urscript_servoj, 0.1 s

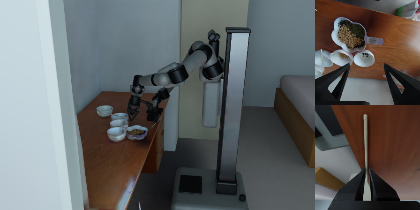R joints -37 38 -77 -112 -38 83 -73, 336 -151 13, -6 -23 -97, 98 -21 -1, 11. L joints -62 53 -68 -105 -45 -31 -62, 440 143 161, 21 3 -98, -15 99 0, 88. Camera 76 1790 845, 12 -93 -34, -99 -13 0
servoj([-0.6460, 0.6610, -1.3370, -1.9612, -0.6666, 1.4409, -1.2688]) # right
rq_move(225) # right
servoj([-1.0884, 0.9316, -1.1918, -1.8321, -0.7773, -0.5469, -1.0823]) # left
rq_move(5) # left

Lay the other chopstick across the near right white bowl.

servoj([-0.6449, 0.6610, -1.3370, -1.9612, -0.6666, 1.4409, -1.2680]) # right
rq_move(252) # right
rq_move(0) # left
